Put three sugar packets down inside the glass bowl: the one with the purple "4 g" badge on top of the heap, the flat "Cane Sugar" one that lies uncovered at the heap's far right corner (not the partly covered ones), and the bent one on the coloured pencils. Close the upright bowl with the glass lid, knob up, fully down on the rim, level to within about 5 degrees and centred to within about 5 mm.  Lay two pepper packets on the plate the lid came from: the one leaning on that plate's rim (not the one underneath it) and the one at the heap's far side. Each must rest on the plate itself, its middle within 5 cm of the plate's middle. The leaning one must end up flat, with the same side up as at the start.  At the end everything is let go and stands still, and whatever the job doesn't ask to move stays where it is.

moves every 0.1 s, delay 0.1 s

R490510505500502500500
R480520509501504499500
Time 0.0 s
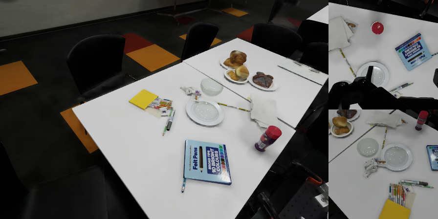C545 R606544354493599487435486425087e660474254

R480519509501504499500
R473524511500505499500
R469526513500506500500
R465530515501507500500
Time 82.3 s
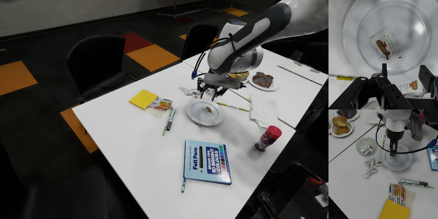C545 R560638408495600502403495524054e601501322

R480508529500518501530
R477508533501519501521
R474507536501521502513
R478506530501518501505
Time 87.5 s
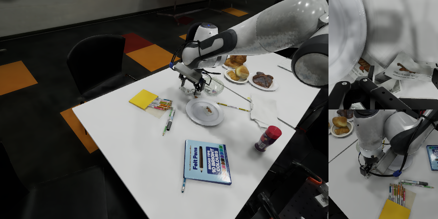C545 R544651435495600504426493567084e592534335

R499502504
R499501503
hold
hold
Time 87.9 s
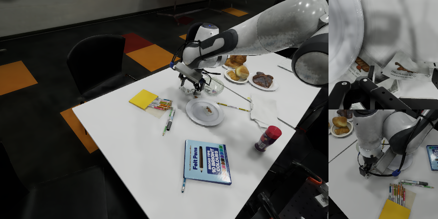C545 R544652436493600505426492567084e592534335

hold
hold
hold
hold
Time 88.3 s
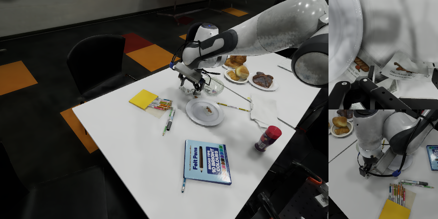C545 R544652436493600505426492566084e592534335

R501500499500500499460
R501500499500500499460
R500500499500500500460
R500500499500501500460
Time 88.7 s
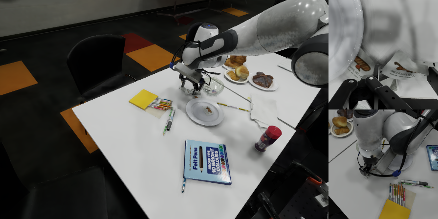C545 R544652436494600505425492566069e592534335

R500500499500501500460
R500500499500501500460
R500500499500501500460
hold
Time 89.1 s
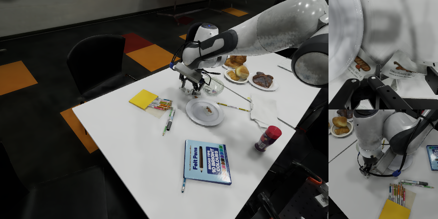C545 R544652436494600505425492566069e592534335

hold
hold
hold
hold
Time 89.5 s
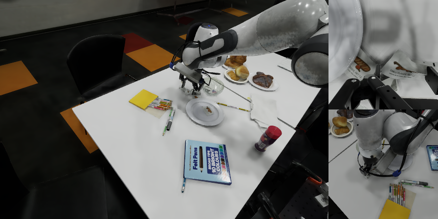C545 R543652436494600505426492567069e592533335

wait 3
R501489500
R501477499
R505471486499500499490
R509468471
R512471464497501498490
R515478454497502498490
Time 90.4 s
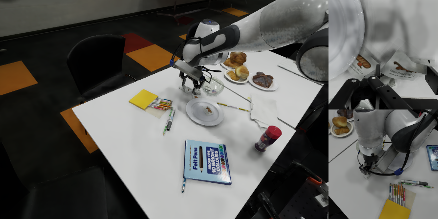C545 R543646433494600506426492567069e592528332

R518485448497502497490
R521490444497502497490
R518492455497501498490
R519491454497501498490
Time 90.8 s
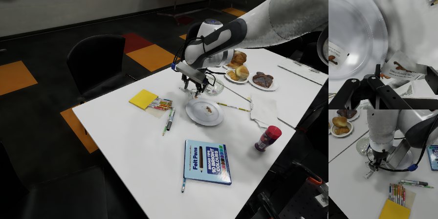C545 R546645421497600503427495568069e590518326

R519490453498502498490
R520490450498502498490
R516490458
R514495462
